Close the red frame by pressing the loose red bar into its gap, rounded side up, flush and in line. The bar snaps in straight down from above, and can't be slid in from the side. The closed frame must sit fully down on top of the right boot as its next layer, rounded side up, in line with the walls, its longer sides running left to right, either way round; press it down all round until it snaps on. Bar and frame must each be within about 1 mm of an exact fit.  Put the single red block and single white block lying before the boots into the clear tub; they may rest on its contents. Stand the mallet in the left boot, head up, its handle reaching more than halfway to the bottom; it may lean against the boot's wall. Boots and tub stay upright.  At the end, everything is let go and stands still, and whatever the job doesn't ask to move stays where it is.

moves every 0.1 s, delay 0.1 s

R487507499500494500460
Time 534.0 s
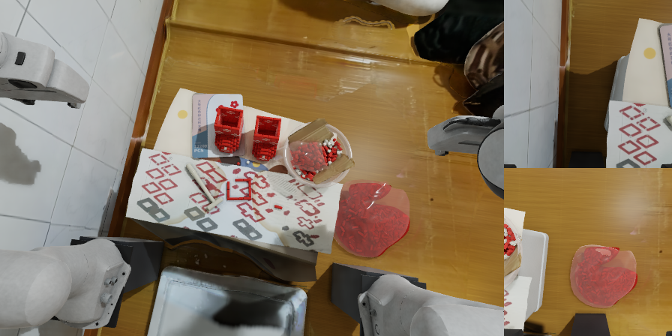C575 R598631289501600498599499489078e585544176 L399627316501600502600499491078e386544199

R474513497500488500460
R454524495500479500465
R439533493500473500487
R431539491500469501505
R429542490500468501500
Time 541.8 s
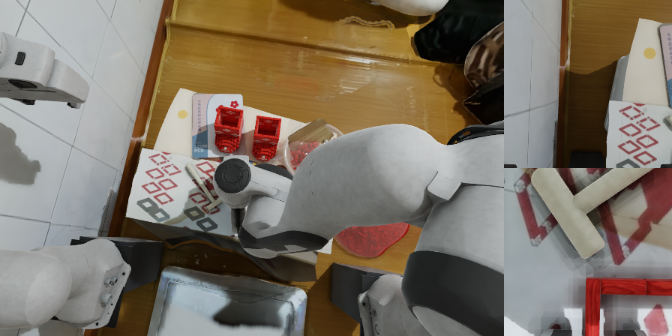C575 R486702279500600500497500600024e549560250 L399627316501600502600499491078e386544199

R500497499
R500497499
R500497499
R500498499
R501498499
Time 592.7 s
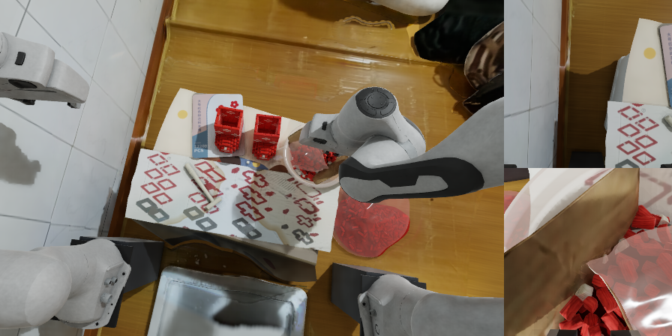C575 R551689309500600499404500527018e591548251 L399627316501600502600499491078e386544199

R501500498
R501500498
R501486498
R500473498
R484463497502500499500
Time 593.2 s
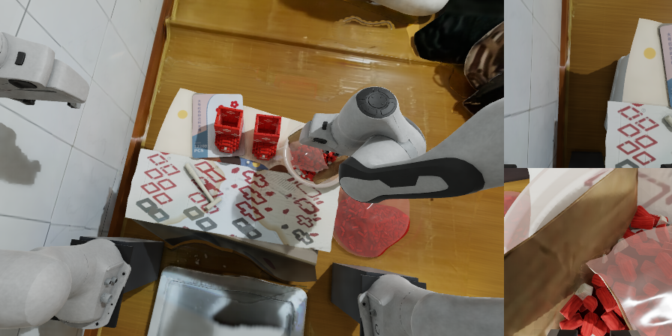C575 R551687309499600500404499528018e590547248 L399627316501600502600499491078e386544199

R470459496504500497500
R452473493505501496500
R440489491506502496500
R432502491506503496500
R429510496506503497500
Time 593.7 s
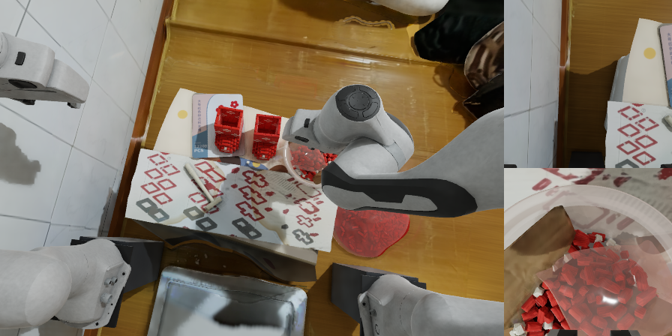C575 R534677306502600509404499528018e583544242 L399627316501600502600499491078e386544199

R429517501505504497500
R428523505505505497500
R428529507504505497500
R428534508504505497500
R435535509504504497500
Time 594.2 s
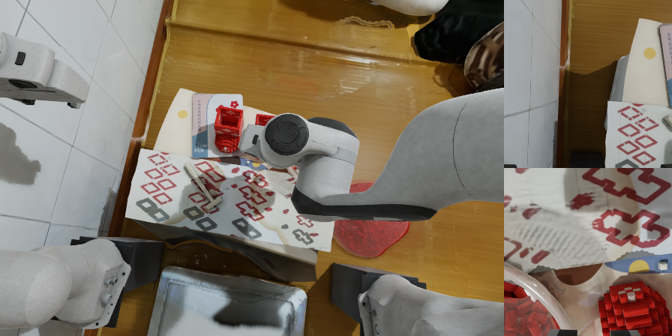C575 R508680303505598519405499532018e573549248 L399627316501600502600499491078e386544199

R441535510504504497500
R461528512502503497500
R477521512501502498500
R490515513
R496511512
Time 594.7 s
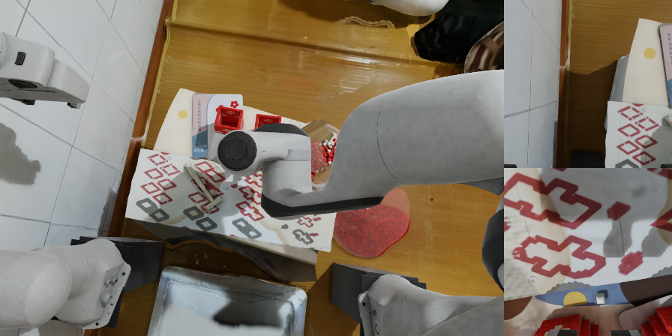C575 R493687303507597523406498534018e565556256 L399627316501600502600499491078e386544199

R498509510
R497508508
R496508506
R497507503
R498504501
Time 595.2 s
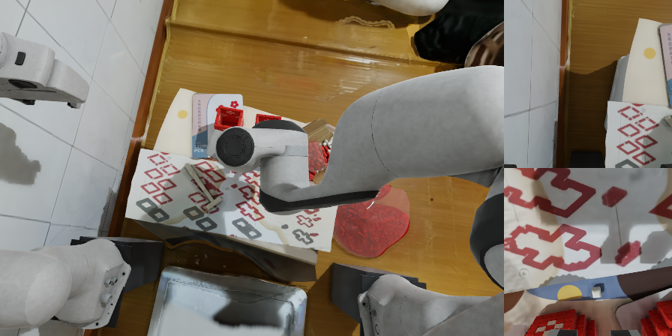C575 R493689306508597523406500535018e564558258 L399627316501600502600499491078e386544199

R499502500
hold
R500498500
R501497500
R501498500
R502498499
R502498499
R502498499
R501498499
R501498499
R501498499
R501498499
R501498499
R502498499
R502499499
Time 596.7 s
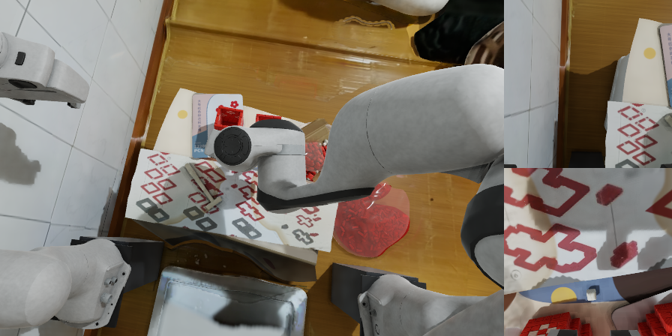C575 R492689306508597523406500535018e563559259 L399627316501600502600499491078e386544199

R502499499
R502500498
R502500498
hold
hold
hold
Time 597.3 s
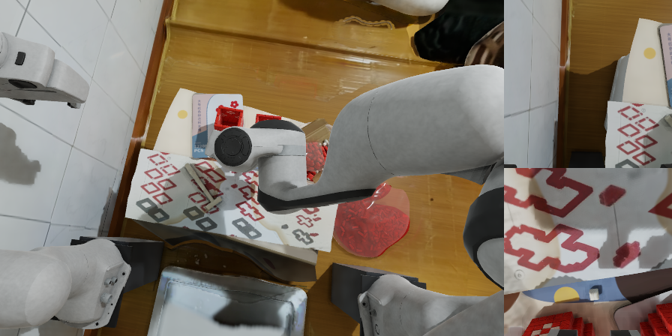C575 R493689306508597523406500534018e564559259 L399627316501600502600499491078e386544199

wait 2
R499507500496501501500
R500514499492501503500
R499519499490501503500
R498524499490500504500
R496525499491499504500
R492524500493498504500
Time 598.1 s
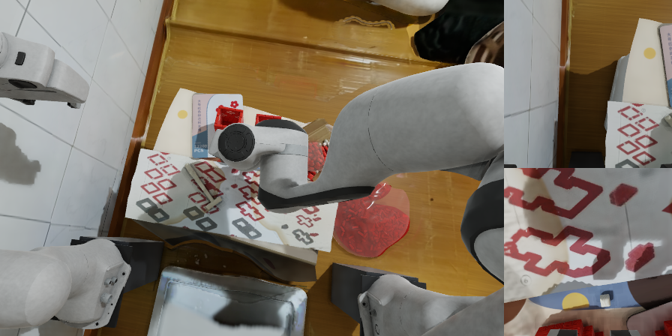C575 R495693305509598517407502536018e564560260 L399627316501600502600499491078e386544199

R490521501494498504500
R489519503496498504500
R489516505497499504500
R490517506497499504500
R490517507498498504500
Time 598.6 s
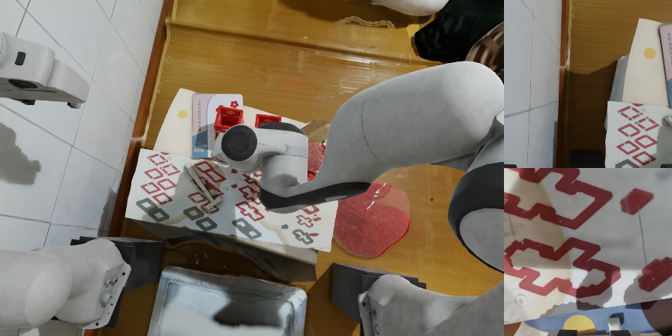C575 R496697304508599514407503537018e564563263 L399627316501600502600499491078e386544199

R490517506498498503500
R490515506499498503500
R489513506499498503500
R489510506499498503500
R489509506499498503500
